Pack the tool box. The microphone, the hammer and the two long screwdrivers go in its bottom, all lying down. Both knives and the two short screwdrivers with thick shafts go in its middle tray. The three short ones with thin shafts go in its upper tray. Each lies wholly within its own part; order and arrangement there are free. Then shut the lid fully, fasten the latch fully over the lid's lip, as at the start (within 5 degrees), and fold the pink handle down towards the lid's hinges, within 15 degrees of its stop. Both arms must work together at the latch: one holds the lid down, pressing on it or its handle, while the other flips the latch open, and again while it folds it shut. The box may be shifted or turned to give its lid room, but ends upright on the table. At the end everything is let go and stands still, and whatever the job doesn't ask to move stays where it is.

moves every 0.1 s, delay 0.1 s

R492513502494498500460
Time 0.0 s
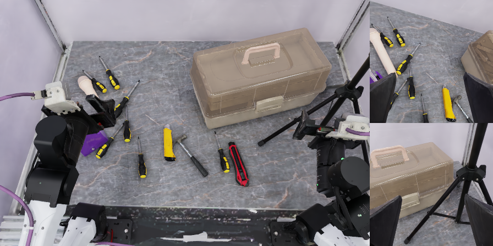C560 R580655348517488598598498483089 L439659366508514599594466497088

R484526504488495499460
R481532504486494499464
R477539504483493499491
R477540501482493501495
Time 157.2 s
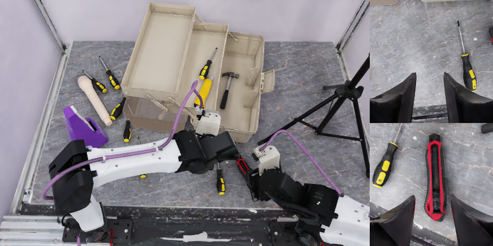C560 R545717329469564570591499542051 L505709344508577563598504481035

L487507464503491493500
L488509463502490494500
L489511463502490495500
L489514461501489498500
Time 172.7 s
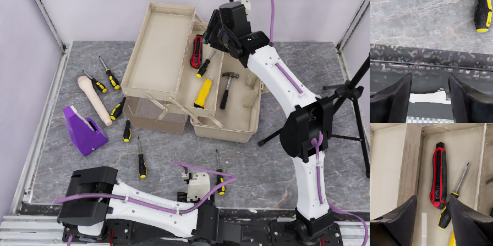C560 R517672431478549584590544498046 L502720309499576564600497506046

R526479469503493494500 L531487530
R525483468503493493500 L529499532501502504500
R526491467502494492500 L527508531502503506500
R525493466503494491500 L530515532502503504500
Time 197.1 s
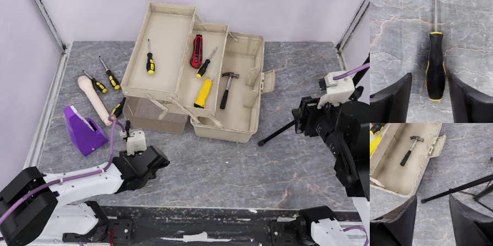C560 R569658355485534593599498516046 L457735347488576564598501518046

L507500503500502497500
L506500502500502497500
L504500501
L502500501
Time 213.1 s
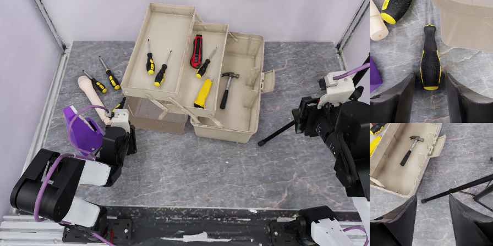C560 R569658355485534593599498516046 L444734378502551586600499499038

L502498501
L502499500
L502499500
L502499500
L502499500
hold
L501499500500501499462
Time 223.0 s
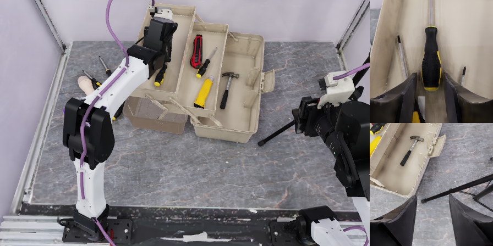C560 R569658355485534593599498516046 L473687433495552585599512498033

L504481491
L505464482
L501447477501501497500
L495430475501500496500
L498431483504500494500
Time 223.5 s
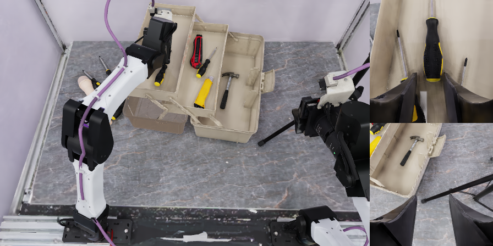C560 R569658355485534593599498516046 L473686429495557582599514496033

L489420490507499489500
L478418493506498485500
L481431496505498487500
L471438499505496486500
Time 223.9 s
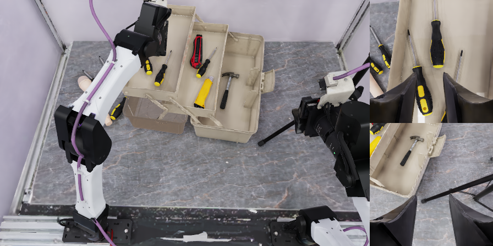C560 R569658355485534593599498516046 L471671426500558581600507495033

L469458498502497487500
L470467497499499487500
L464470501500498486500
L462476503501498486500
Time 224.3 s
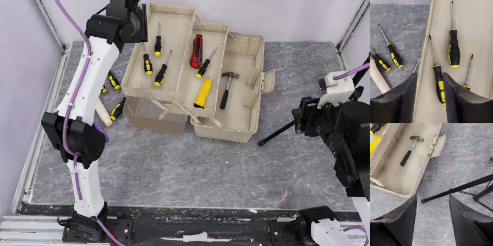C560 R569658355485534593599498516046 L459660426503559581600497499033

L464486503499499487500
L467496504499499487500
L469500506500499487500
L473504506501499488500
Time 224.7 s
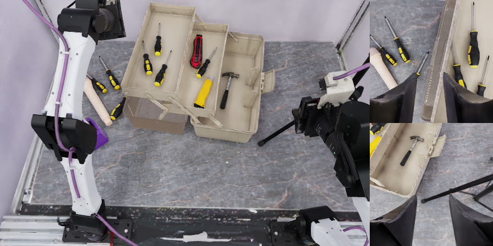C560 R569658355485534593599498516046 L445661426506564577599487504033

L477513505502499489500
L480513506504498490500
L484507507508498491500
L487498509512497493500
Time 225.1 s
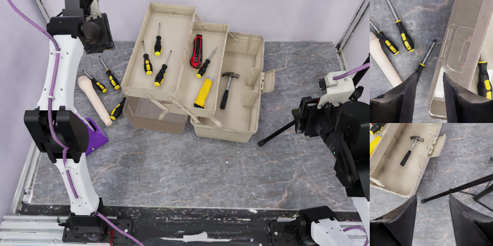C560 R569658355485534593599498516046 L436677425509574567597479509033

L488495510515497495500
L489494511516496496500
L490498513515495498500
L489501515515493499500
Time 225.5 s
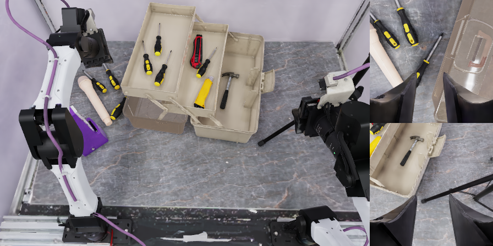C560 R569658355485534593599498516046 L432689422511575565596475513033

L489502516515493500500
L488504517513491501500
L487503520513488503500
L486501522513487504500
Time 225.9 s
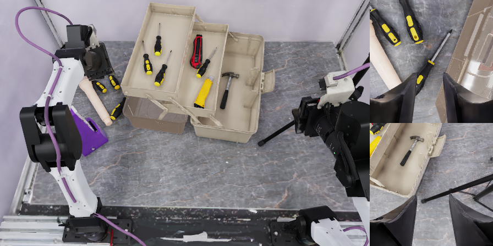C560 R569658355485534593599498516046 L431702421509576564595473518033

L488507526510485506500
L492511528507485506500
L494513530506485506500
L497512526505487505500
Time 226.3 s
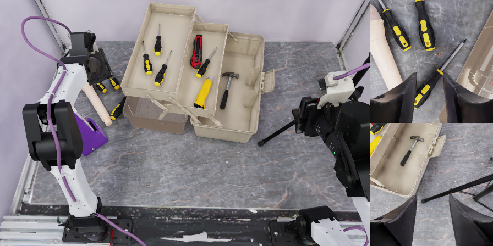C560 R569658355485534593599498516046 L427710423499576565593477529033

L499506525505488506500
L499498526506489506500
L499495527507490506500
L500492528507491505500
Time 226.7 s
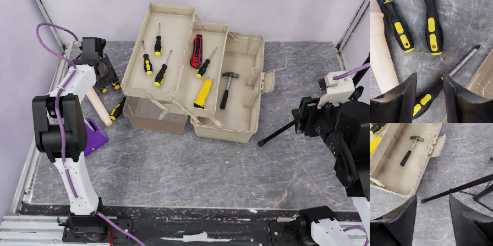C560 R569658355485534593599498516046 L427720424490580560591483538033

L499488527508492505500
L499484526509492504500
L500484524508493504500
L500486524508493504500
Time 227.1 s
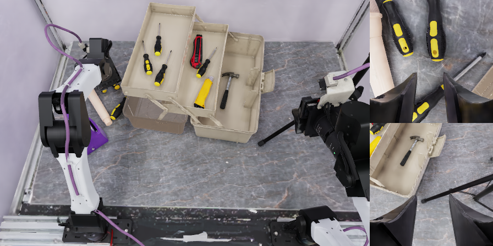C560 R569658355485534593599498516046 L427723426484580558590487543033

L501487524507494504500
L501486522507495504500
L500484520507496503500
L500481519508496503500
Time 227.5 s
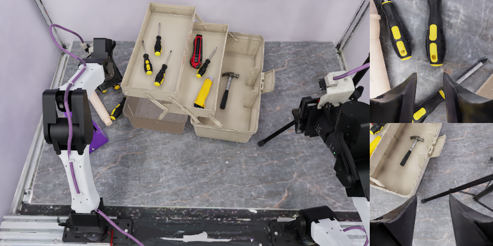C560 R569658355485534593599498516046 L427725427481580557588489545033

L500479518508497502500
L500479519508497502500
L501479519508498502500
L500481517507498502500
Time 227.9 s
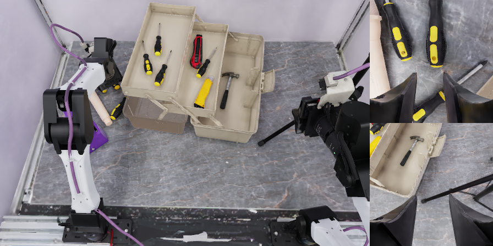C560 R569658355485534593599498516046 L427724428480579557588489546033

L500489511505499501500
L499496505503499501500
L499500503
L499500502
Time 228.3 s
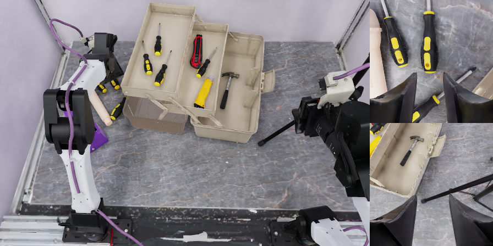C560 R569658355485534593599498516046 L427720432478576561587488547033

hold
hold
L501502499
L501503498
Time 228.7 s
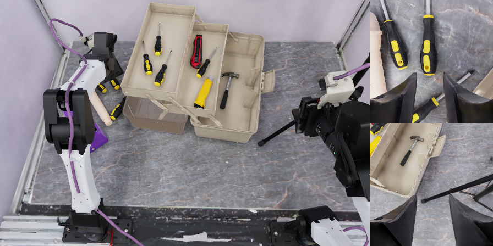C560 R569658355485534593599498516046 L427720432477575562587487547033

L501503498
L500503498
L501503497
L501503497
L499514502499500499519
L497523506499500499519
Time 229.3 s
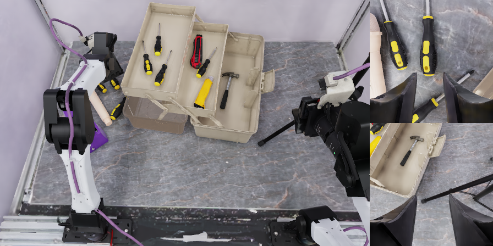C560 R569658355485534593599498516046 L427720433477575562587487547035

L497524507499500499514
L496525506
L497519506
L498515508
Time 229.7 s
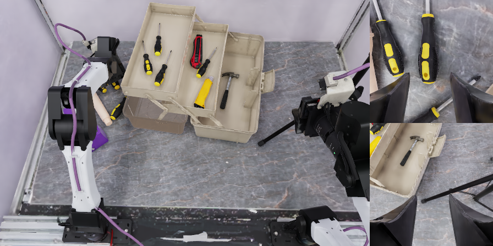C560 R569658355485534593599498516046 L427727434477576561587488547052

L498511506
L497511505
L497509504
L497509504
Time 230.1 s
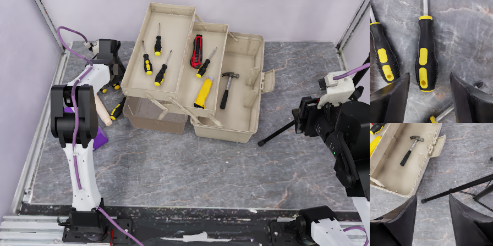C560 R569658355485534593599498516046 L427731436477576561587488547052

L496510504
L496510504
L495510504
L495507503
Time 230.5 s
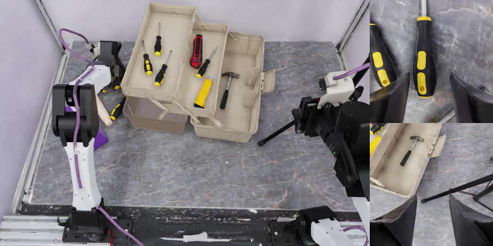C560 R569658355485534593599498516046 L427734437478576561587488547052

L495503503
L495500502
L495499502
L495499501
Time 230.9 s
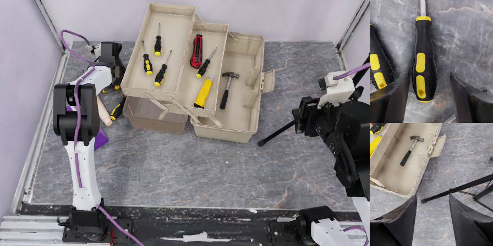C560 R569658355485534593599498516046 L427735437478576561587488547052

L495500501
L496500501
L497500501
L499500501
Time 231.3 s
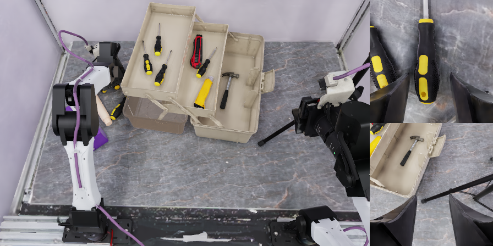C560 R569659355485534593599498516046 L426735437478576562587487547052

hold
L501499500
hold
hold
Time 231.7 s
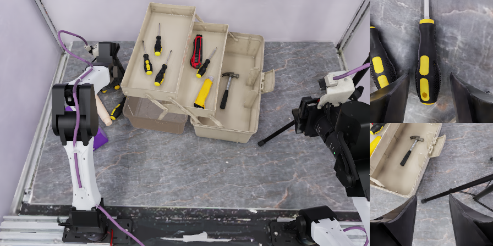C560 R569659355485534593599498516046 L426735437479576561587487547052

hold
L500499501500500500460
L500499501500500500460
L500499501500500500460
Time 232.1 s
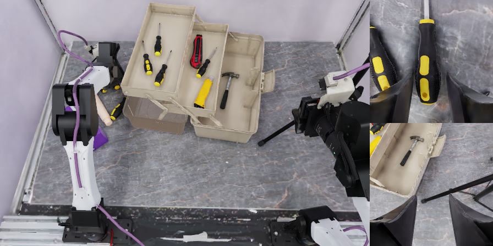C560 R569659355485534593599498516046 L426735437479576561587487547035

L500499500500500500472
L500499501500500500472
L500499501500500500472
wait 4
L503481494
L505463487
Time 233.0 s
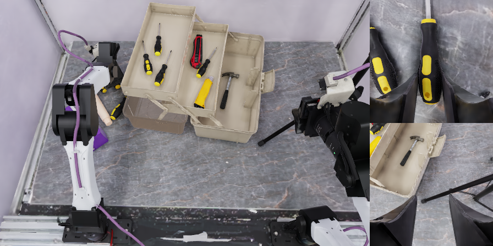C560 R569659355485534593599498516046 L426735437479576561587487547029

L507446479499501500490
L508430472
L506417468501502498490
L505431477503502498490
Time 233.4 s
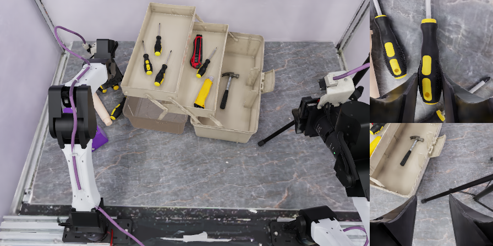C560 R569659355485534593599498516046 L426728432479579558587489547029

L506436472502503497490
L506442465500504497490
L507441455498506497490
L508434448499506496490
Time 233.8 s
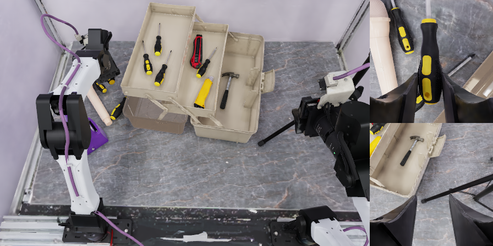C560 R569659355485534593599498516046 L427712425482579558588487545029

L508433443500506496490
L507440438499506496490
L507450435497506496490
L507461431495506496490
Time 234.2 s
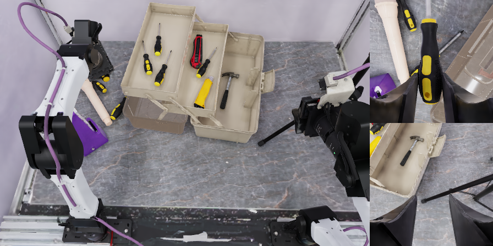C560 R569659355485534593599498516046 L429691412488578561590483540029

L508467429493506496490
L508474432494506496490
L508477437494505496490
L508482443495505496490
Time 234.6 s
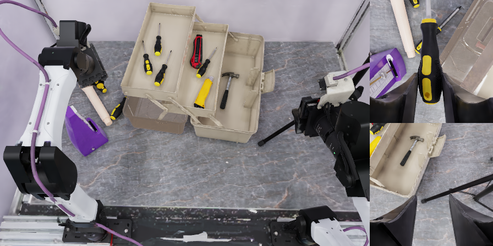C560 R569659355485534593599498516046 L431679395494580560592481535029

L508485446495504496490
L509486446495505496490
L509487447496505496490
L510487446497505496490
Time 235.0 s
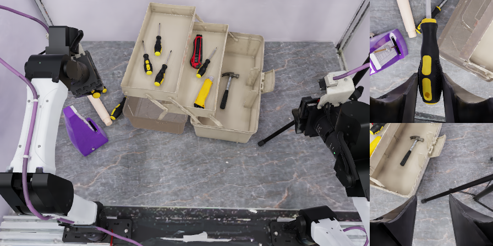C560 R569659355485534593599498516046 L433672382498581558592479532029

L512487446497505496490
L512489447497505496490
L515491447496506496490
L516491447497507496490
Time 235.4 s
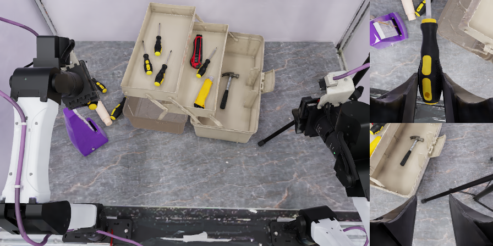C560 R569659355485534593599498516046 L434666369502581559593476529029

L517491448497508496490
L520488449498509495490
L522486451499509494490
L523484454500510494490
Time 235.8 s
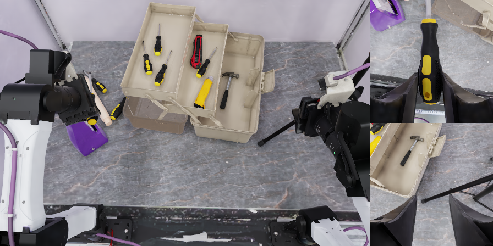C560 R569659355485534593599498516046 L438662355508582557594474524029

L534475468502512493490
L543468480503514492490
L547471498502512492490
L544479512500507493490
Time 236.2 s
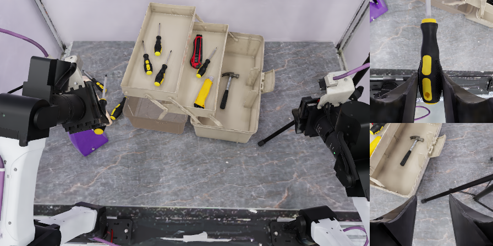C560 R569659355485534593599498516046 L449653346522579558595469507029

L537489519499503495490
L536492522499502496490
L536491522501501497490
L536488523504501497490
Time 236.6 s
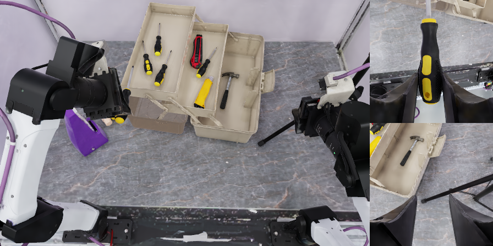C560 R569659355485534593599498516046 L462650351530580553594465499029

L538491525504501497490
L539494526504500497490
L539494526504500497490
L541496524504500498490
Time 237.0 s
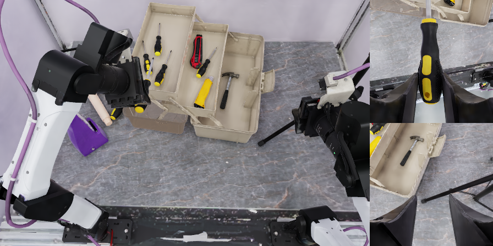C560 R569659355485534593599498516046 L474650357532580551594465494029

L542497523504500498490
L541499521504500498490
L542502519504501499490
L542505518504501500490
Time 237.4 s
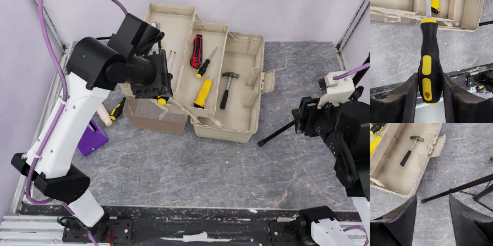C560 R569659355485534593599498516046 L487651363534580550594467490029

L542505516504501500490
L541509516504502501490
L540512516504503501490
L538513515504504502490
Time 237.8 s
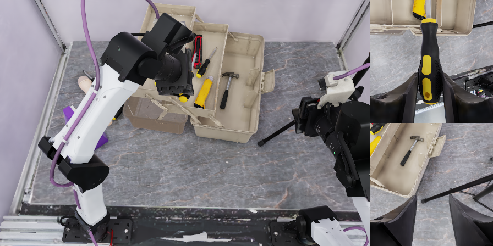C560 R569659355485534593599498516046 L500656366534581548594470485029

L538513518507505500490
L539511521509505499490
L537511522510506498490
L539513524511506498490
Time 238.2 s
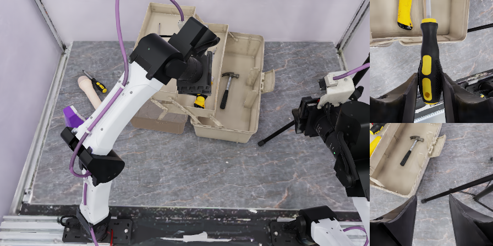C560 R569659355485534593599498516046 L511662370535580548594472480029

L542517525511505497490
L542518524512505497490
L543520523512504497490
L544520523512503496490
